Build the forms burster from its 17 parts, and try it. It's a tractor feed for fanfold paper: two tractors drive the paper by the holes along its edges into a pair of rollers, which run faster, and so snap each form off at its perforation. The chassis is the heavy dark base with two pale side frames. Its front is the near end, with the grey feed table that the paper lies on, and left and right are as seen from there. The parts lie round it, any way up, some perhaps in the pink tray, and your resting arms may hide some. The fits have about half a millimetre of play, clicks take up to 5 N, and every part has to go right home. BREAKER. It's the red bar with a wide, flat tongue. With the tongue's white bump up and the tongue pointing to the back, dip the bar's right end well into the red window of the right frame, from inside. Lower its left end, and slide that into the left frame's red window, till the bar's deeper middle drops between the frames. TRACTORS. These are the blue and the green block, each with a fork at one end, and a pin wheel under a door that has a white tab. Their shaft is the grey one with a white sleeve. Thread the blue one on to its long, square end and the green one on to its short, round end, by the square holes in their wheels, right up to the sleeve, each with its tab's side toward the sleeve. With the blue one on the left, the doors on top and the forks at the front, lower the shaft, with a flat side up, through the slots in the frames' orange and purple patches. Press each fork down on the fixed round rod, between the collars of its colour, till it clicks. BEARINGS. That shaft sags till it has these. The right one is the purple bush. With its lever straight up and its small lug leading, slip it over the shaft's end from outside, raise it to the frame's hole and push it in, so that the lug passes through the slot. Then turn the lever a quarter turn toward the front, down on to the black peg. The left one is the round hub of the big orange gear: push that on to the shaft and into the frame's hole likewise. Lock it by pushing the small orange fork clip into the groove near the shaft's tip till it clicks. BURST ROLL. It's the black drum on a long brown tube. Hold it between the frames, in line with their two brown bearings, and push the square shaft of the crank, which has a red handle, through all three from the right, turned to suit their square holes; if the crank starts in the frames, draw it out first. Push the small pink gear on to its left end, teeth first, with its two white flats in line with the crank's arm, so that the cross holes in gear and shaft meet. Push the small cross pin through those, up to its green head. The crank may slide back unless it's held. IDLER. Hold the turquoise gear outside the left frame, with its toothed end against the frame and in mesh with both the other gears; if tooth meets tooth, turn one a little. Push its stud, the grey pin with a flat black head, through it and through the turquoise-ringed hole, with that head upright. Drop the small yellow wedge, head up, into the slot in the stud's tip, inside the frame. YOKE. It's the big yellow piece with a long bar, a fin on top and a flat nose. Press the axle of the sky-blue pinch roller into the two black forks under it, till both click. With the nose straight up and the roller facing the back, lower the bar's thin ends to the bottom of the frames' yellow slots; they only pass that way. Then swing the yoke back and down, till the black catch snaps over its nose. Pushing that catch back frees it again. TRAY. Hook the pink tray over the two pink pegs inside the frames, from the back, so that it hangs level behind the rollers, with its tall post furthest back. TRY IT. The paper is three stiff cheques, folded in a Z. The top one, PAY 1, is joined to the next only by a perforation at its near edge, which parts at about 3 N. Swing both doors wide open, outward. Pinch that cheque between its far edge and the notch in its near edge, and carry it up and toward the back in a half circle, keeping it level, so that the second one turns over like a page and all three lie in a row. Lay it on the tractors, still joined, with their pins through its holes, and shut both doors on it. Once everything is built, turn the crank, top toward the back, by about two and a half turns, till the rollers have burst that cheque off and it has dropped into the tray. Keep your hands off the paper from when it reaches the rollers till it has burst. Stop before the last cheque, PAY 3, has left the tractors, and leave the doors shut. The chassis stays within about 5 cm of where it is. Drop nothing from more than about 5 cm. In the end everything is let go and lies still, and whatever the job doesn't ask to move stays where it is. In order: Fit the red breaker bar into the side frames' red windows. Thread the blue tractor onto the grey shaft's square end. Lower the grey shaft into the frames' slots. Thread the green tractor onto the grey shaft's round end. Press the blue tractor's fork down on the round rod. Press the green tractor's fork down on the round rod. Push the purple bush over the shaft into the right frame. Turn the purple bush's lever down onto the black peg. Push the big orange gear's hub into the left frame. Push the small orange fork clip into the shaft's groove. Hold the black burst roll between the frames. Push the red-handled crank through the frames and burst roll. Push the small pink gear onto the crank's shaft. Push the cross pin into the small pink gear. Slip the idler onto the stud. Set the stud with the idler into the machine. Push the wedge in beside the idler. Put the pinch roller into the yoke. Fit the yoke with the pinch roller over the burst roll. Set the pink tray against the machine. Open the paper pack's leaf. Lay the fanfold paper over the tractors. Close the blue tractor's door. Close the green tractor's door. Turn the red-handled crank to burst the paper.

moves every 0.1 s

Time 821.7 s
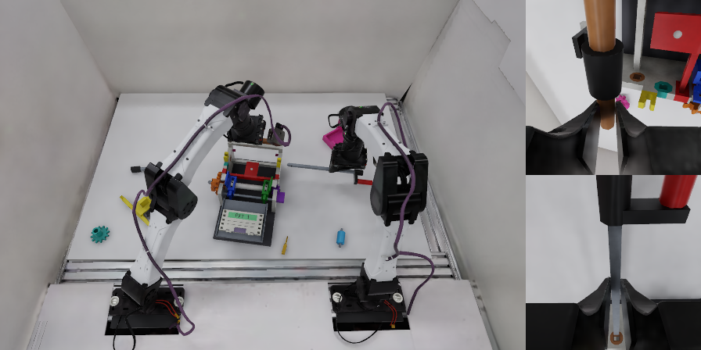C558 R557718388505600496487497401009 L484697403511595531476532408017

L501511489495496502490
L495518495495495503490
L494523497494496503490
L494527498494496503490
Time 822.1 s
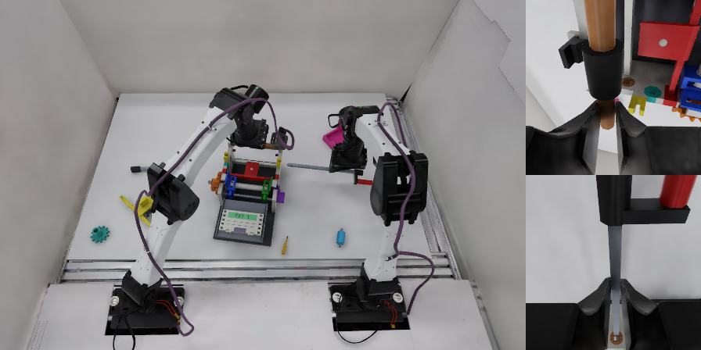C558 R557718388505600496487497401009 L485700401509596527476529407017

L495526499495496503490
L497520501497497502490
L498515503499497500490
L498513503500497500490
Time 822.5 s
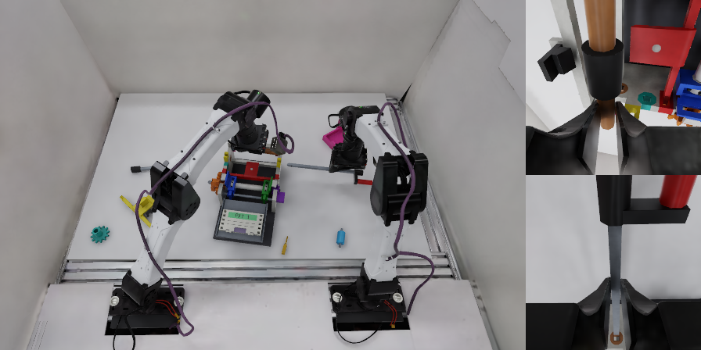C558 R557718388505600496487497401009 L484705400506597523476524406017

L497514502500497500490
L498510503501497499490
L496507501501497499490
L496501501501497498490
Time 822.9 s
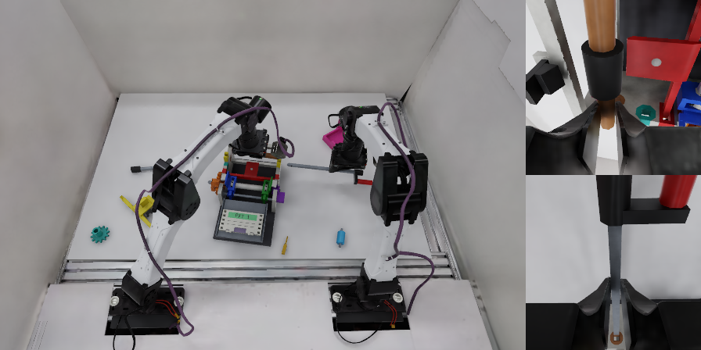C558 R557718388505600496487497401009 L484711400505598522476522405017

L497495501502497498490
L497490501503498498490
L497490501503498498490
L497490500503498498490
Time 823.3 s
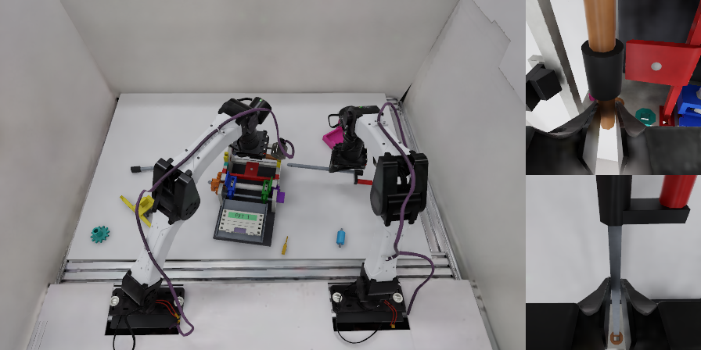C558 R557718388505600496487497401009 L484712400505598521476522405017

L497489500502498498490
L497488500503498498490
L497486501503498498490
L497488501502498498490
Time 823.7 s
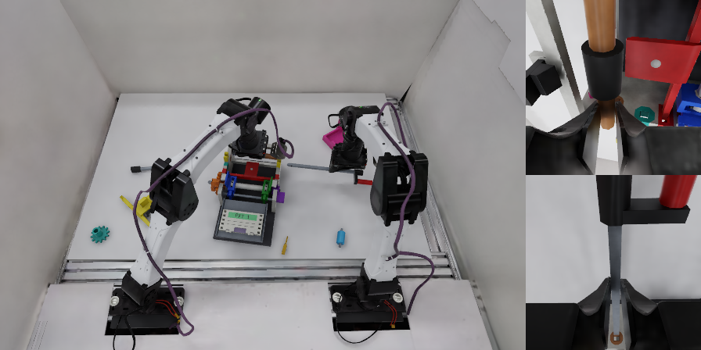C558 R557718388505600496487497401009 L484710400506597523478524405017

L498493501
hold
L500503500
L501503500
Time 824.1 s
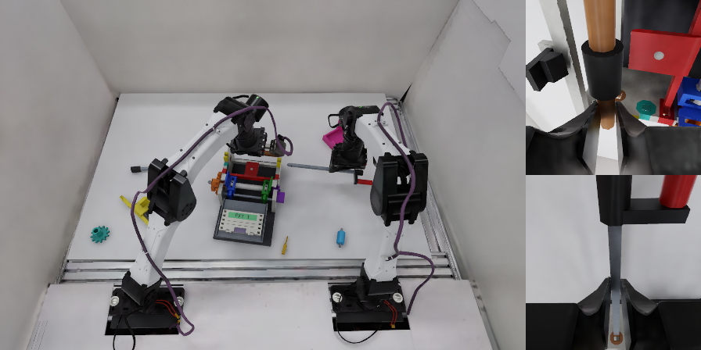C558 R557718388505600496487497401009 L483709400506597524479525405017

L501503500
L501503500
L501503500
L501503500
L501504499
L500506499
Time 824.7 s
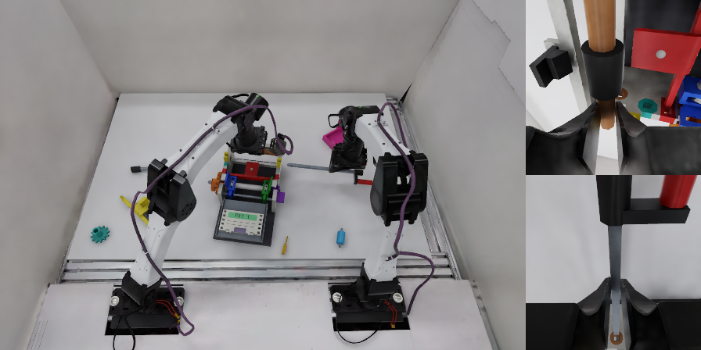C558 R557718388505600496487497401009 L484707401507597525479526406017

L500507499
L500507499
L500507499
L500506500
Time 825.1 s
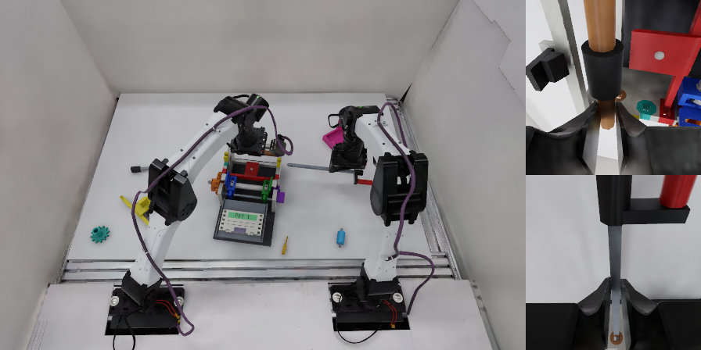C558 R557718388505600496487497401009 L483709400506597524479525405017

L501503500
hold
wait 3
R497500500 L500502500501500500490
R495500500 L499505501502500500490
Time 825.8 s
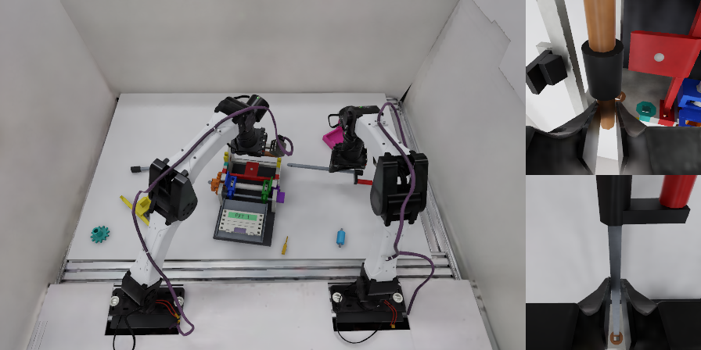C558 R557718388505600496487497401009 L483709400506597524479524405017

R492500501 L498507502503500500490
R490500501 L498506503504499499490
R490500502 L499498505507499498490
R490501501 L499493506508499497490
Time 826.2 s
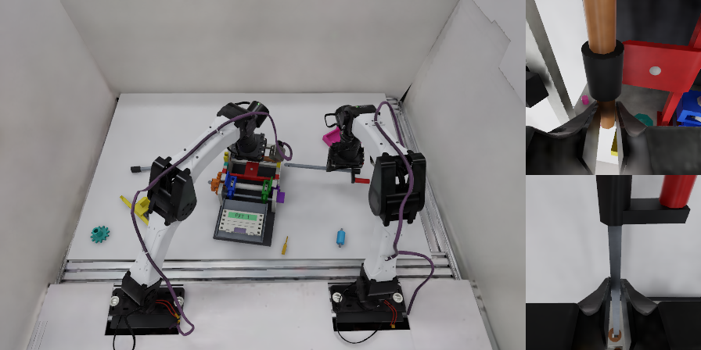C558 R554717389505600497489498401009 L483715400504597522479522405017

R492501501 L498493506508499498490
R493502500 L498495507508499498490
R494501500 L498494506507499499490
R494502499 L498493506507499499490
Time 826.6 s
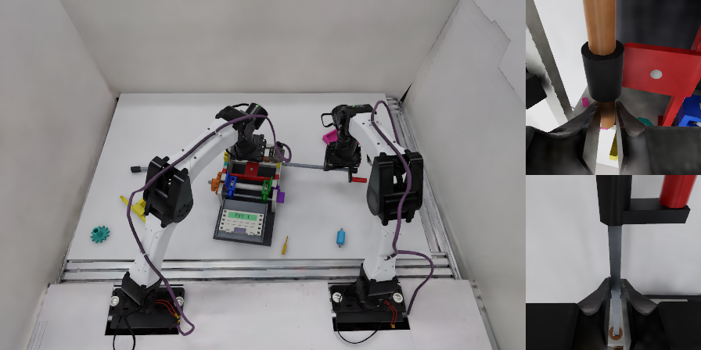C558 R552717390505600498489498401009 L483716400506597524479525405017

R494501499 L499492505506499499490
R494501498 L498492505505499499490
R494501499 L498491504505499499490
R494502498 L498491504505499499490
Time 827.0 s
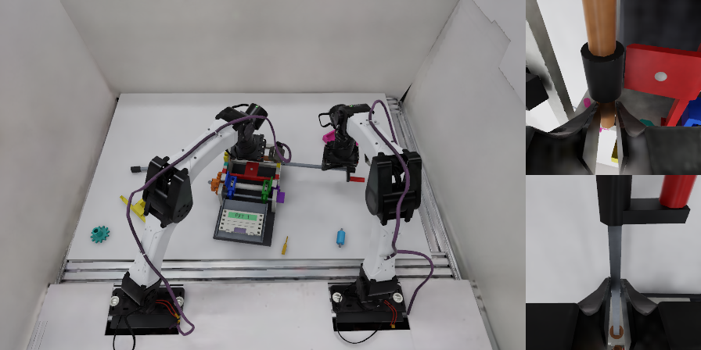C558 R551717390505600498489498401008 L483717401506596526480527406017

R495501498 L499491502504499499490
R497501497 L499491502503499499490
R498501497498503500492 L499490502
R499501497498503500492 L500491501
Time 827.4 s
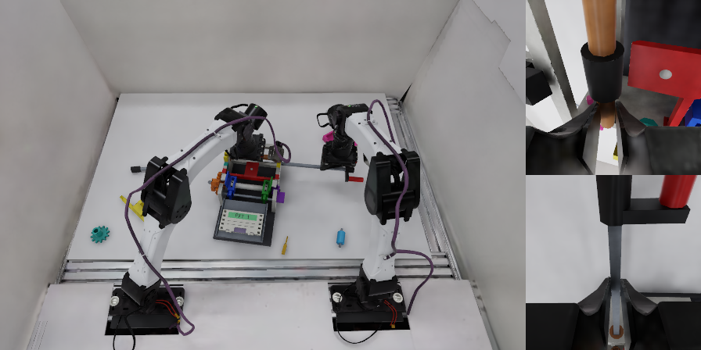C558 R550717390505600498489498401008 L482716402505596528480529406017

R499501497498503500492 L500493500
R499501498 L501496499
hold
hold
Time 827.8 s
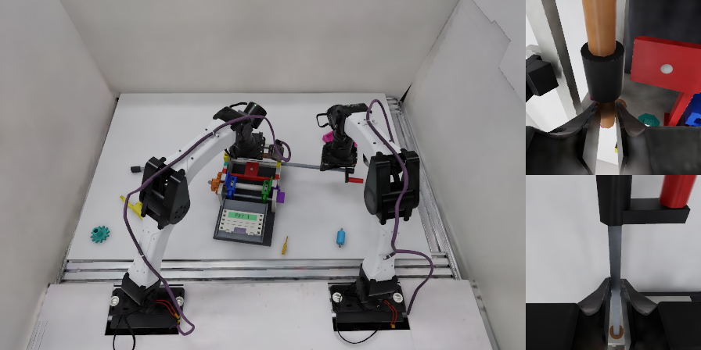C558 R550717390505600496487497401008 L482714402506595530481530407017

hold
hold
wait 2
L501501499
L502501499498498500490
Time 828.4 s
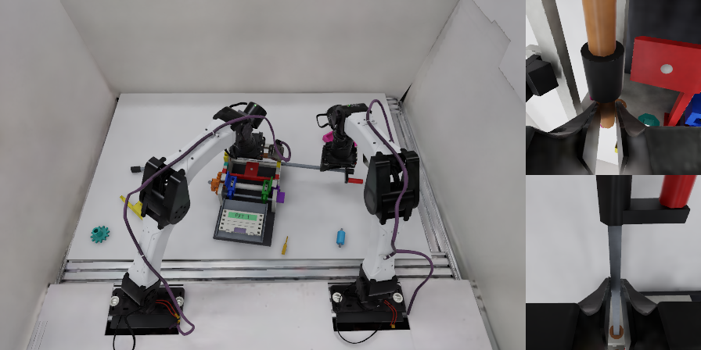C558 R550717389505600496486496401008 L482714402506595529481530407017

L502502499
L501504500
L500510500
L499514499
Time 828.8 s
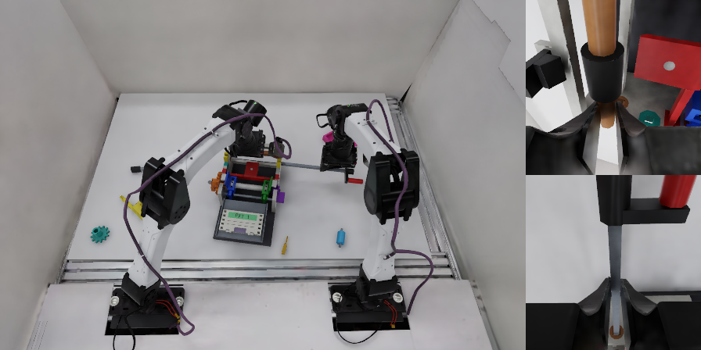C558 R550717389505600496486496401008 L483712402507595530483531406017

L500514499
L500515499
L499516499498501501490
L498517499
L499517499
L500512500
L502508501
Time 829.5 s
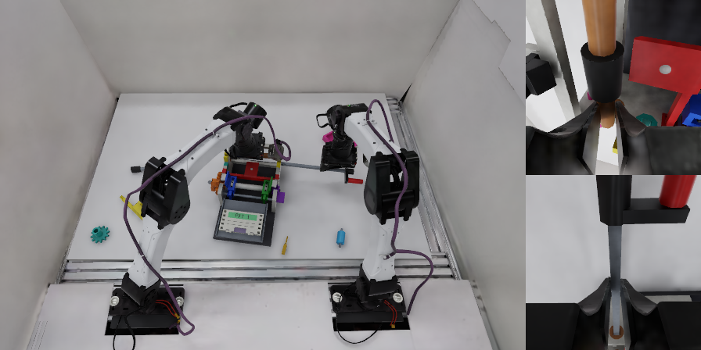C558 R550717389505600495486496401008 L482714401506595529483530406017

L502508500
L502509500
L501508500
L500506500
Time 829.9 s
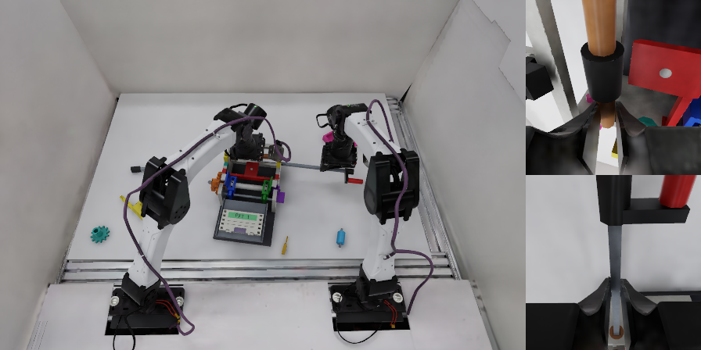C558 R550717389505600495486496401008 L482716402506595529483530406017

L501504500
L501503500
L501502500
hold
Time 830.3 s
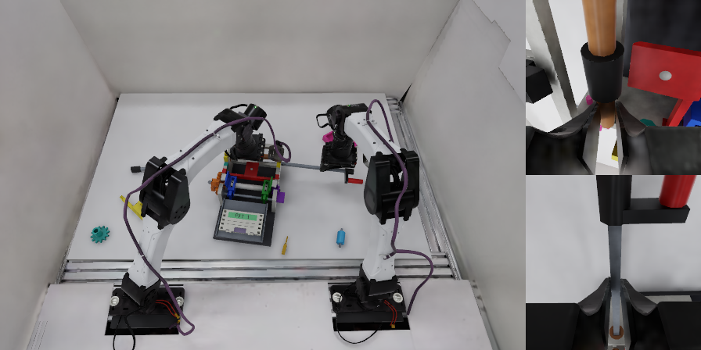C558 R550717389505600495486496401008 L482716402506595529482530406017

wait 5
L500503500
L500504500
L499505500
L499507500
L499508500500499502490
L499509500
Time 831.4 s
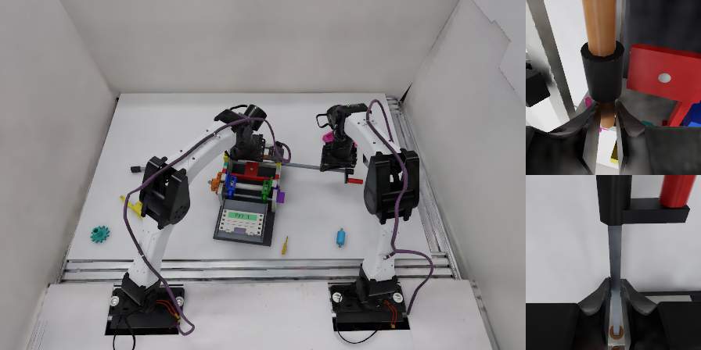C558 R550717389505600495486496401008 L482717402507596529482530406017

L499508500
L497510501500499503490
L497511500500499504490
L497511500500499504490
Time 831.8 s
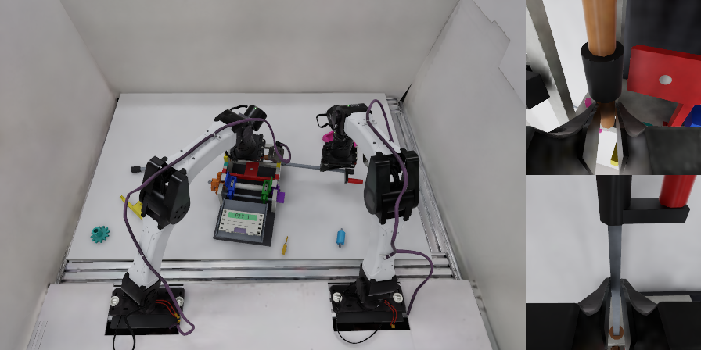C558 R550717389505600495486496401008 L482717402507595529482530406017

L497512500500499505490
L497514499500499505490
L497514498500499505490
L498514497500499505490
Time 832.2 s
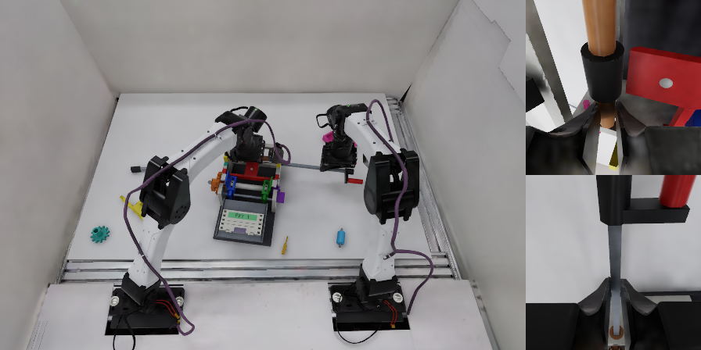C558 R550717389505600495486496401008 L482719402505596529482530406017

L499512498500499504490
L499509499500499504490
L499508499500499503490
L499509499500499503490
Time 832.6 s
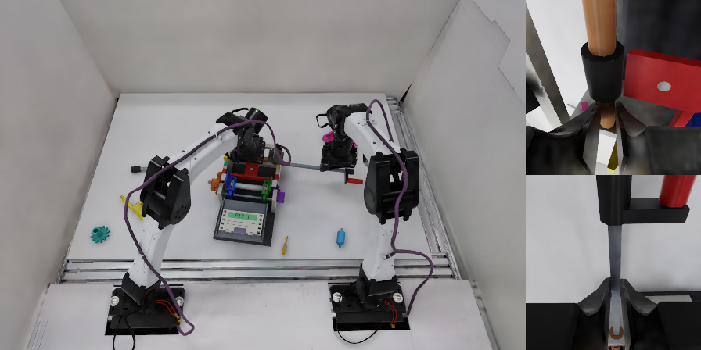C558 R550717389505600495486496401008 L482719402504595529481530406017

L499508499500499503490
L499508499500499503490
L499506498
L499504499
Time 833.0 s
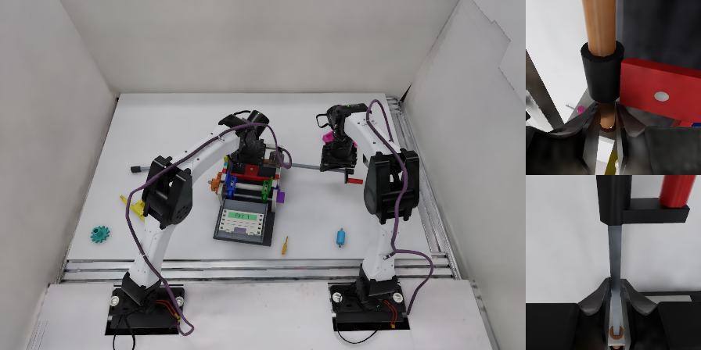C558 R550717389505600495486496401008 L482722401501596529480529406017

hold
hold
hold
hold
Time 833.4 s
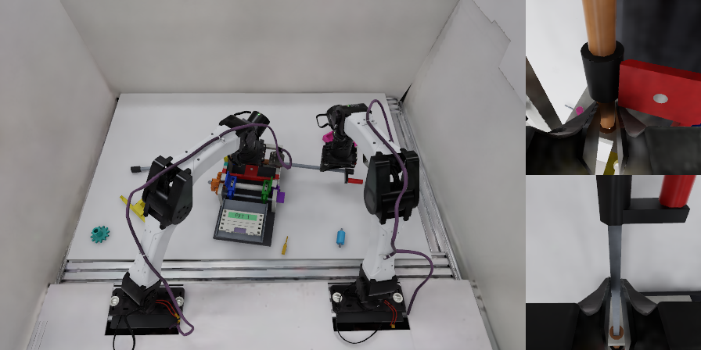C558 R550717389505600495486496401008 L482722401501596529481529406017

hold
R499500500
R497500500
R495500500
R494500500
R493499501
R493499501
R493499502
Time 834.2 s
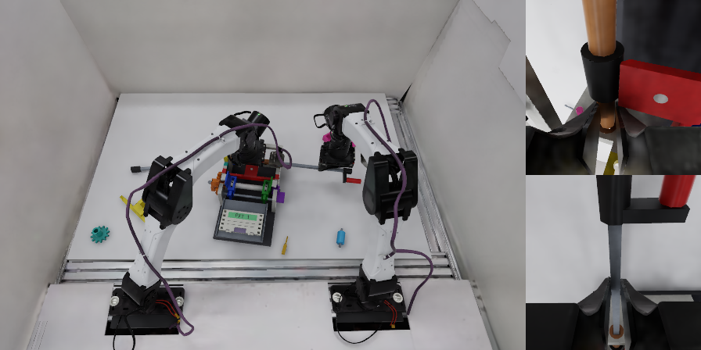C558 R548717390505600496487497401009 L482722401501596529481529406017

R493500501
R492500501
R492500501
R492499501
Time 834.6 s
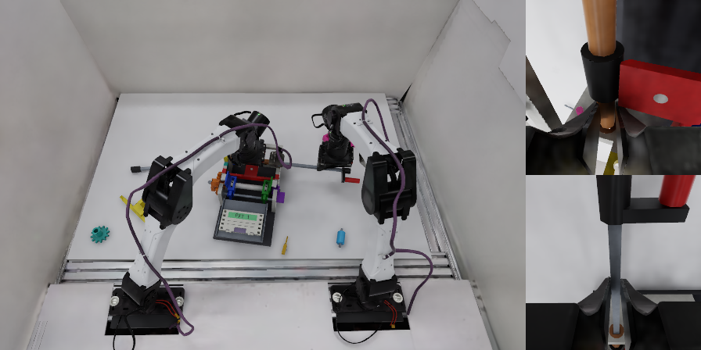C558 R547717390506600496487497401008 L482722401501596529481529406017

R490500501
R489500501
R487501501
R488501501
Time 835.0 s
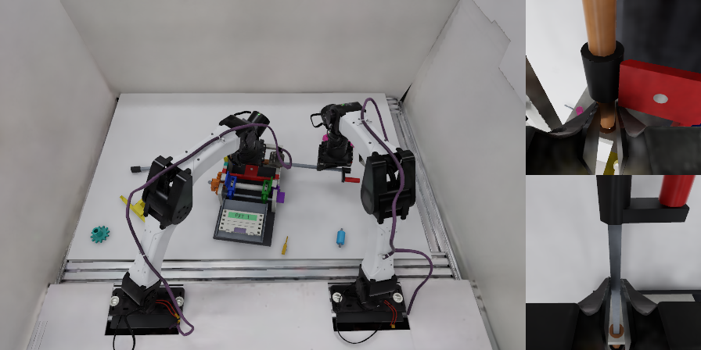C558 R547717390507600496487497401008 L482722401501596529481529406016

R488502501
R489502501500500503492
R489501501500500503492
R489501501500500503492
R489502501500500503493
R489501501500500503493
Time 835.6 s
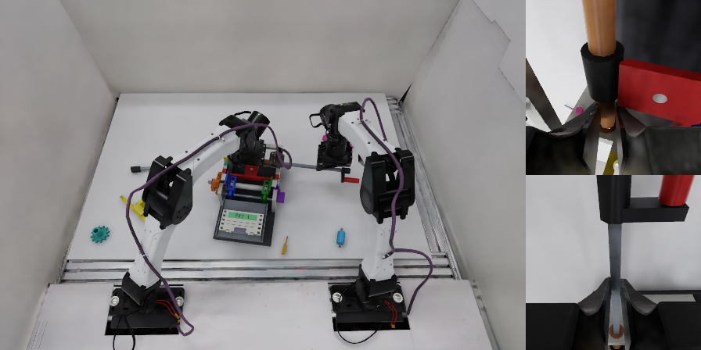C558 R547717390508600496486497401008 L482722401501596529481529406016

R490501501500500503492
R491501501500500503492
R491501502500499503493
R491501502500499503493
R491500502500499503493
